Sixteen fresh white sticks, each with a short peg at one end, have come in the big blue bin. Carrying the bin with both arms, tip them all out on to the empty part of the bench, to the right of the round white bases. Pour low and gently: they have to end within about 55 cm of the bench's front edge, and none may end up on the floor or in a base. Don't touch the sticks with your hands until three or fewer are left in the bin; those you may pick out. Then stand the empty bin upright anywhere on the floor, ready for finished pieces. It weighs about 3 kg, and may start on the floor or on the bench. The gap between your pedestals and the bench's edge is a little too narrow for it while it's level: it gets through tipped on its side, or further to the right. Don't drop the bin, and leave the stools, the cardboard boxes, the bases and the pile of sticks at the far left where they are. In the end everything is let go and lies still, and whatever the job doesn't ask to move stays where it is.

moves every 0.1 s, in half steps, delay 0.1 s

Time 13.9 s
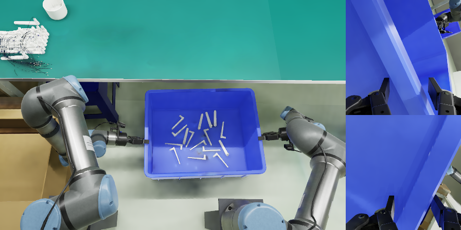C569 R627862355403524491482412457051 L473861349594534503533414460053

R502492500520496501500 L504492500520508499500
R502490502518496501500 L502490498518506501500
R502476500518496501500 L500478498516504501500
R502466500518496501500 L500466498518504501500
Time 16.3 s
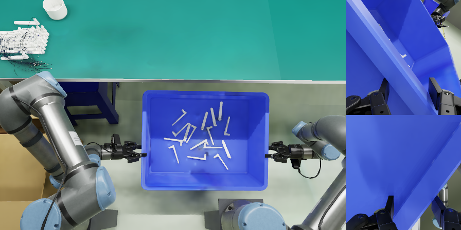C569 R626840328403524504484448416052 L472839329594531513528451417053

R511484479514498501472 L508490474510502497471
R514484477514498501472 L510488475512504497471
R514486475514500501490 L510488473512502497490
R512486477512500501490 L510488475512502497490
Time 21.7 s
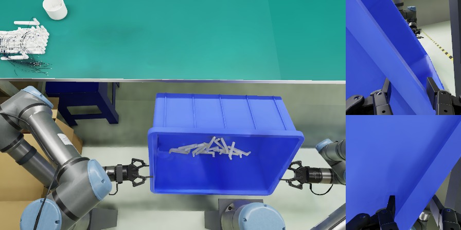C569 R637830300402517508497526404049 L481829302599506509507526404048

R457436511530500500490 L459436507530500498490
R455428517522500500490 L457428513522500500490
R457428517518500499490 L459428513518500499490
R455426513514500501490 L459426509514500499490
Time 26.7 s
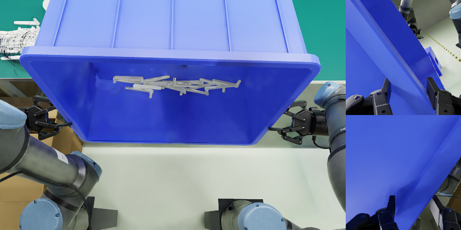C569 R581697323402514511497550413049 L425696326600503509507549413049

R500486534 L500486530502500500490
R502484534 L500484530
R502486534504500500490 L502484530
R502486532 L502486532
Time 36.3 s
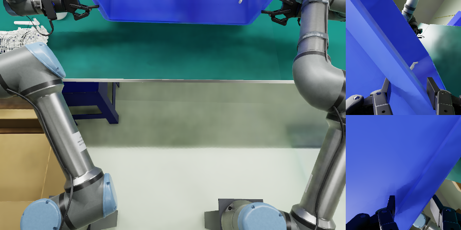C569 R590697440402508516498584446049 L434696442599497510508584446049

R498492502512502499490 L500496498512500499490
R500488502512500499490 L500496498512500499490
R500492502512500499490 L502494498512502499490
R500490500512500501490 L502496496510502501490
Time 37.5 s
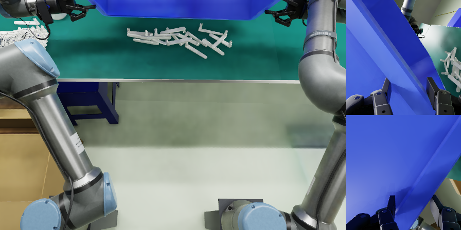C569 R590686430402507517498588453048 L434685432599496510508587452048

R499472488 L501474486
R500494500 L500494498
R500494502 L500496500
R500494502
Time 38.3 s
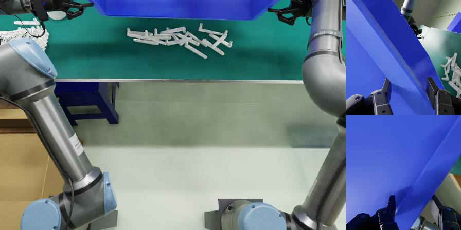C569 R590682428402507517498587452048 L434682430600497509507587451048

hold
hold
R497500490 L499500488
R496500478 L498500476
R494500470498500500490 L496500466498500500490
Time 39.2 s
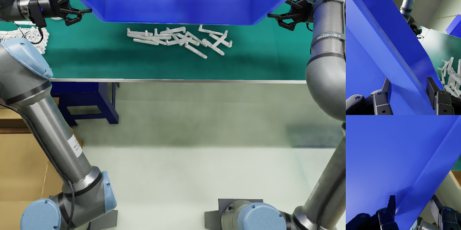C569 R589682421402508517498587450048 L433682423600496509508586450048

R496502468 L496498466
R496502466496500500490 L496498466496500500490
R494502468 L496500468
R494502468496500500490 L496500468496500502490
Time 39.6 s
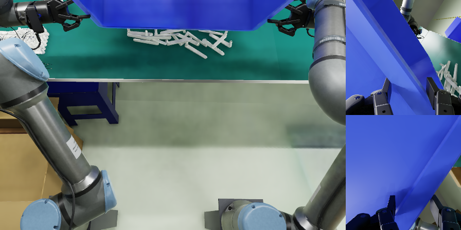C569 R588683415402508517498586448048 L432683417600496509508585447048

R496502468 L496500468
R496502466496500502490 L496498466496500500490
R496502466 L496500466
R494504468496500500490 L496500468496500500490
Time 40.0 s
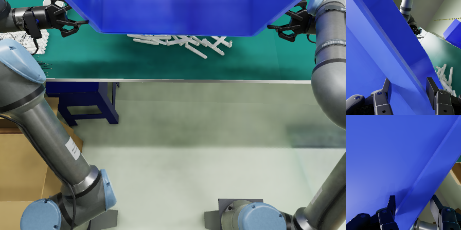C569 R587683409402508517497585447048 L431683411600497509508584446047

R494504468 L496500468
R494504468496500500490 L496500468
R496502468496500500490 L496500466498500500490
R496504468 L496500468496500500490
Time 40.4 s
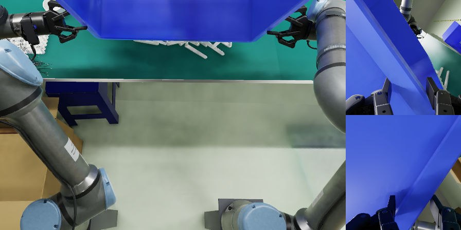C569 R586684403402508517498584445048 L431683405600497509508583444047

R496504466496498500490 L496500468
R496504466496498500490 L496500468496500502490
R496504466 L496502466
R496504466496500500490 L496502468496500500490
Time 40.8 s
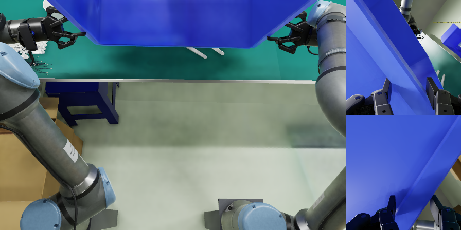C569 R586684397402509516498582443048 L430684399600498509507581442047

R496504468 L496502468
R496504468496500502490 L496500468496500500490
R496504468 L496500468
R496504466496500500490 L496502468496500502490
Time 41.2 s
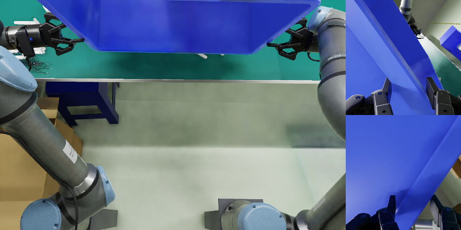C569 R585685391402509516498581441048 L429684393600498509507580440047

R496504466496500500490 L498504468
R496504466 L498502466496500500490
R496504468496500500490 L498502468
R496504468496500500490 L496502468496500500490
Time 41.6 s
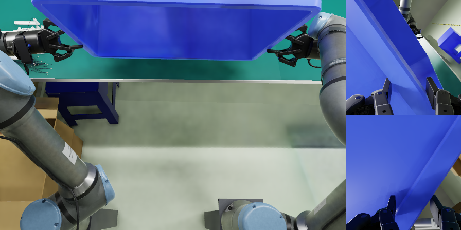C569 R584685385402509516498580440047 L429685387600498509507579439047

R496506468494500500490 L496502468
R496506466 L496502468496500500490
R496504466 L498502468496500500490
R496506466496500500490 L498502468
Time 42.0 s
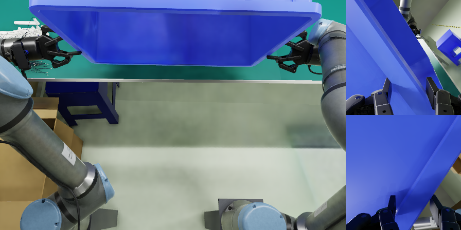C569 R584686379402510516498578438047 L428685381600498509507578437047

R498506468 L498502466496500500490
R496506468494500500490 L498502466496500500490
R496506466 L498502468496500500490
R496504466496500502490 L498502468496500500490
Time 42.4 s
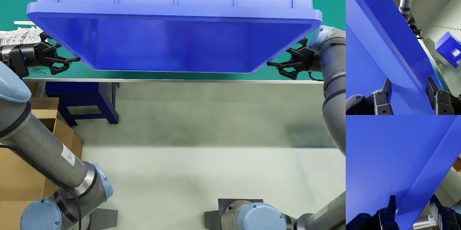C569 R583686373402510516498577436047 L428686375600498509507576435047

R496506466496498502490 L498504468496500500490
R496506468 L498504468494500502490
R496506468494500500490 L498504468
R498506466 L498504466496500500490
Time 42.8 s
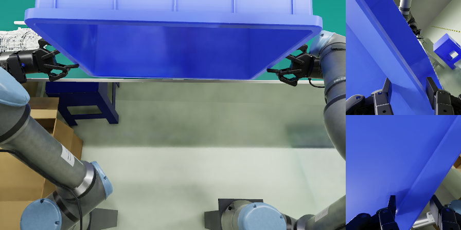C569 R583687367402510516497575434047 L427687369600499509507574433047

R498506466494500500490 L498504466496500500490
R496508466 L498504468
R496506466494500500490 L498504468494498500490
R496506466 L498504468
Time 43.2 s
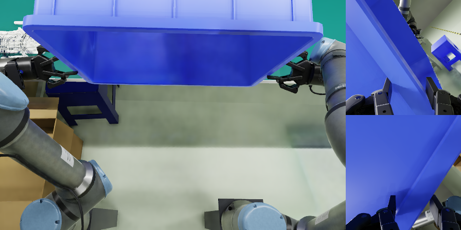C569 R582688361402511516497574432047 L427688363600499509507573432047

R498506466494500502490 L498504468494500500490
R498508468494498502490 L498504468
R498508468494498502490 L498504468494500500490
R496508468494500500490 L498506468
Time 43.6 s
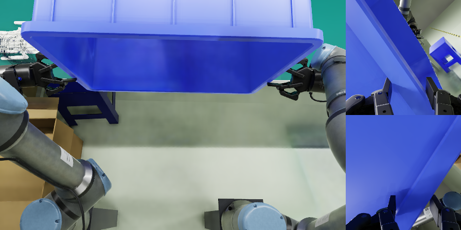C569 R582689356402511515497571430047 L426689357600499509507571430047

R496508466 L498506468494500500490
R496508466494500500490 L498506468
R498508466 L498504468494500500490
R498508466494500500490 L498504468494500500490
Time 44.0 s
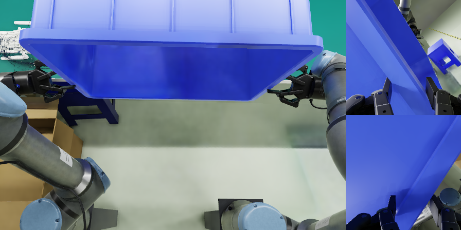C569 R581690350402512515497569428047 L426690351600499509507569428047

R498508468494500502490 L498504468494500500490
R498506478 L499504480
R499506482 L499504482498498500490
R499506480496500500490 L499504482496498500490
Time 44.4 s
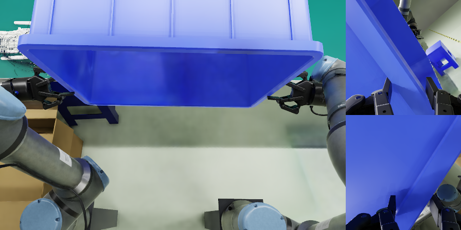C569 R581691345402511515497568426047 L426690347600500509507567426047

R500506476 L500504476
R500506478494500500490 L499504480496500500490
R499506480 L499504482
R497506482 L499502484496500500490
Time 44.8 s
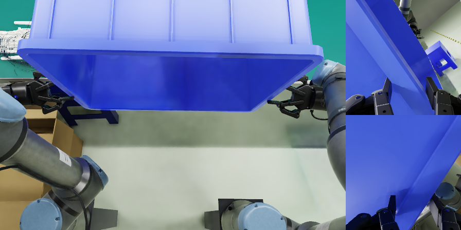C569 R581692342402512514497566425047 L426691344600500510507565424047

R499506482496500500490 L499502486
R499506484 L499502486
R499504486 L501502486
R499504488 L499502490498500500490
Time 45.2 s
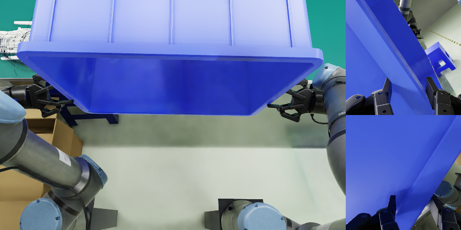C569 R581692339402513514497565424047 L425692340600500510507564424047

R499504488 L501502492
R499504490498500502490 L501502492
R499502490 L501502490498500500490
R499502492 L501502492
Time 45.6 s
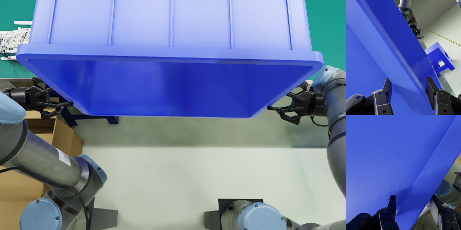C569 R581693337402512514497564424047 L425692339600500510507563423047

R501504492496500500490 L501502492
R500504494 L501500492
R501504492 L501500492
R499504492 L500500494498500500490
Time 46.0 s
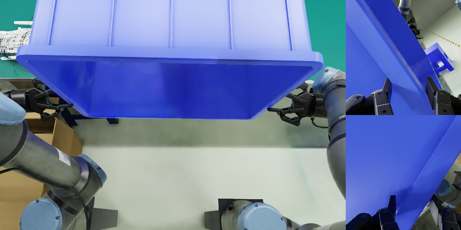C569 R581693336402513514497563423047 L425692338600500509507563423047

R499502492 L500502496
R498502494 L500500496
R500502494 L500500494
R500504494 L501500492
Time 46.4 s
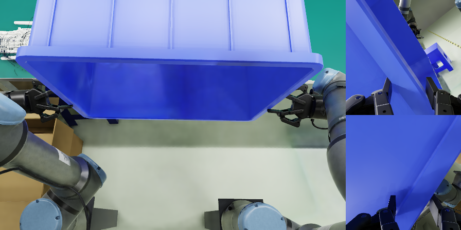C569 R581693335402513514497563423047 L425693337600501509507562422047

R499504492 L501502492
R499502492498500502490 L500502494498498500490
R498502494 L500500494
R500502496
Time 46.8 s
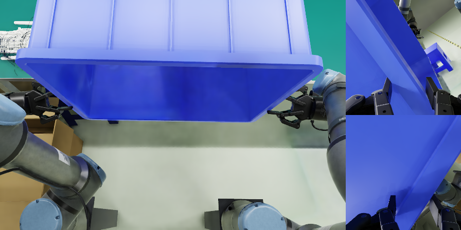C569 R581693334402512514496563422047 L425693336600501510507562422047

hold
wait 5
R499508490498500500490 L501506490498500500490
R500514478496500500490 L499512480496500500490
R500518470494498500490 L500516472494500500490
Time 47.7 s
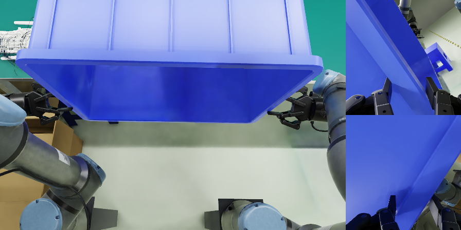C569 R581694332402512514496562422047 L425694334600501510507561421046

R500518470 L500516472
R498518470496500500490 L500516472496500500490
R498518470496500500490 L500516472496500500490
R498516470494500500490 L500516472494500500490
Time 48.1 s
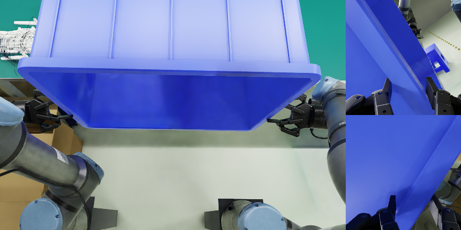C569 R580697327402513514497560420047 L425697329600501510507559420046

R500518472 L500516472
R500512478 L501512480
R499514482496500500490 L501512482498500500490
R499518480 L501516482496500500490
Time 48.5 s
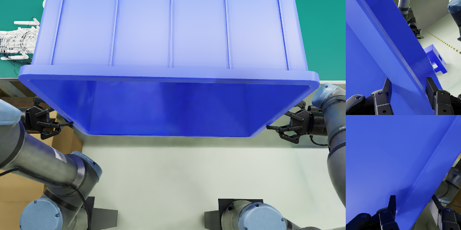C569 R581700323402513513497558419047 L425699325600501510507557418046

R498524474494500502490 L500522476
R498524474 L500524476496500500490
R498524476496500502490 L500524476
R500524474496500500490 L500524476494500500490
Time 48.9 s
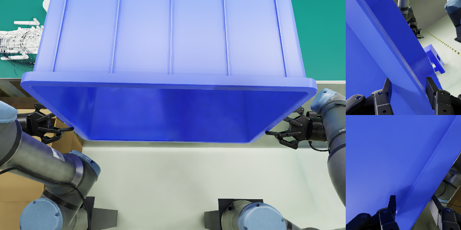C569 R580704319402513513497556417047 L425703321600502510507555417047

R500524474494500500490 L502522476
R500526474 L500522476
R499518484 L501514484
R499520488 L501518488498500500490
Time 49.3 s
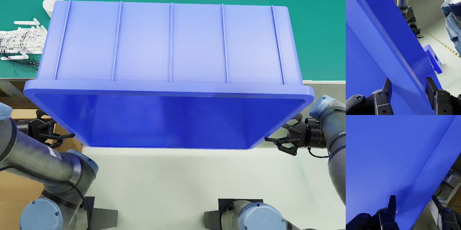C569 R580708315402514513497555416047 L425707316600502509507554416046

R499524490498498502490 L501524492
R499532486 L501532488496500500490
R501532486496500502490 L501532488
R501532486 L503530488
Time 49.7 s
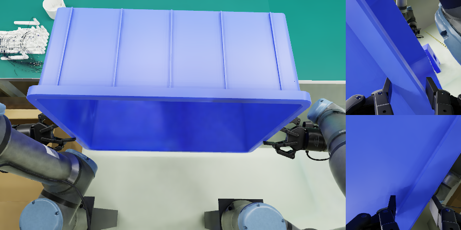C569 R580712313402514512497554416047 L425712315600503510507553415046

R501534488 L503530488498500498490
R499534488 L501530490
R499532488496500500490 L501532490496500498490
R503532490 L505530492
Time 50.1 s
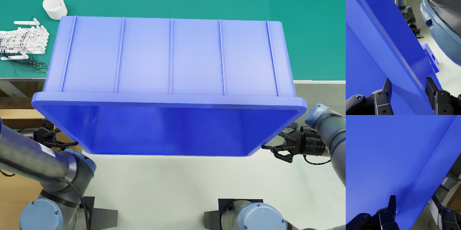C569 R581718311402514513497553415047 L425718313600502509507552415046

R505532492 L506530494
R506534494 L508530497
R506534494 L508532497
R506534494 L510532497
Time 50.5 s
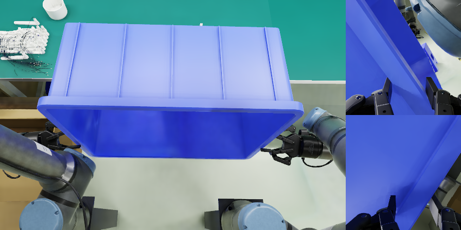C569 R582724310402514513497552415047 L426723312600502509507551414046

R506534494 L510530497
R506534494 L510530499
R506534494 L510530497
R504522496 L506520498
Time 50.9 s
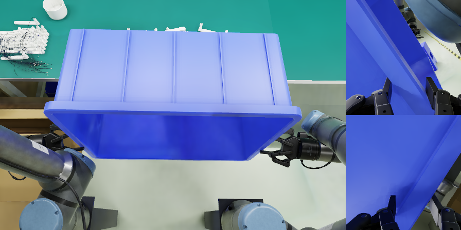C569 R583730310402514513496552415047 L427729312600502509507551414046

R504522496 L508520499
R506526496 L510522499
R510534497498498502490 L514530499
R510532497 L514530497
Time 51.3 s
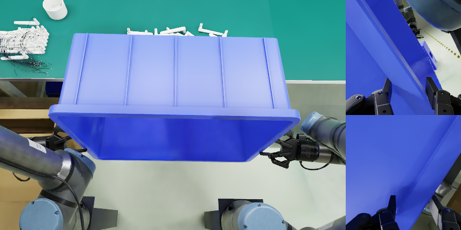C569 R584734310402514513497552415047 L429734311600502509507551414046

R510532495 L514530497
R508532495 L512530499498500500490
R508532495 L512530499
R510532497 L512530499
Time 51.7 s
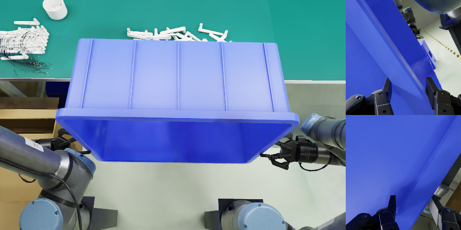C569 R586740309402514512497552414047 L431739311600503509507551414046

R506522496 L510520497
R506522496 L510520499
R508524497 L512522499
R512532495 L516530497
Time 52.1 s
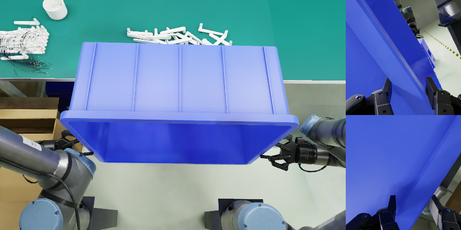C569 R588744309402514512497552414047 L432744311600503509507551414046

R512532495498500500490 L516530497
R510532495 L514530497
R510532497 L514530497
R510532495 L514528497498500498490
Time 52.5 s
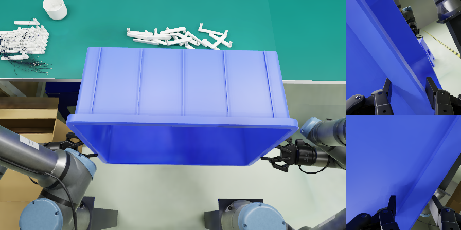C569 R590750309402514512497551414047 L434749310600503509507550414046

R512532495 L516530497
R506522494 L512518499
R508522497 L512518499
R510524497 L514520499
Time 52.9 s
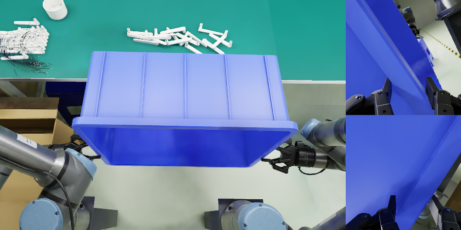C569 R592754308402514512497551414047 L436753310600502509507550414046

R514530495498500502490 L518528497
R514530495 L518528497
R514530495 L518528497
R514530495 L518528497
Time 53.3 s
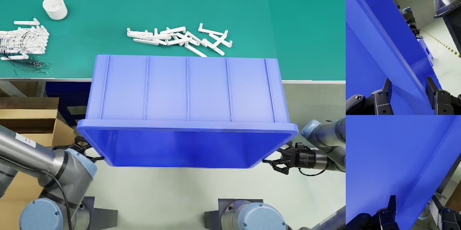C569 R595759308402514512497551414047 L439759309600502509507550414046

R514530495 L518526499498498500490
R512530495 L518526499
R508520497 L512518499
R508520497 L514518497
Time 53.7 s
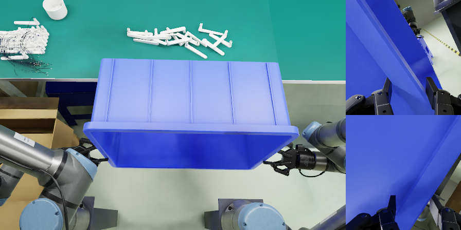C569 R597764307402514512497551414047 L442764309599503510507549413046

R510522497498500500490 L516520497
R516530495 L520526497
R516530495 L520526497
R515530493 L520526497
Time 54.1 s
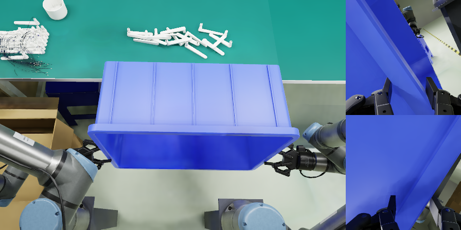C569 R600768307402514512497550414047 L444768309600503510507549413046

R514530495 L518528497
R514530495 L520528497498500498490
R514530495 L520528497
R508520495 L514516499
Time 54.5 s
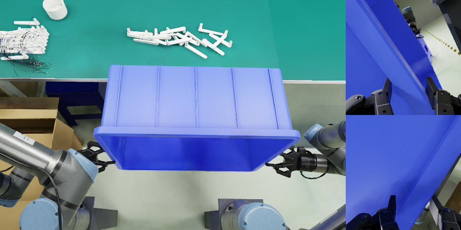C569 R603773307402514512497550414047 L447773308600502510507549413046

R508520495498500502490 L514516499
R510522495 L516518499
R516530495 L522526498
R515528493 L520526497
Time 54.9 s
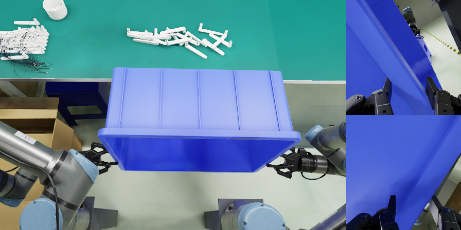C569 R606778307402514512497550413047 L450777308600502509507549413046

R515528493 L520526497498500500490
R515528493 L520526497
R514528495496500502490 L520526497
R514528495 L520526497
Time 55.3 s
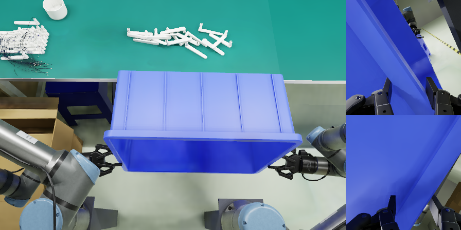C569 R609782306402514512497549413047 L453781308600503509507548413046

R508520497 L514518499
R508520495 L514518499
R510522495 L516520497
R515528493 L520528497498500500490
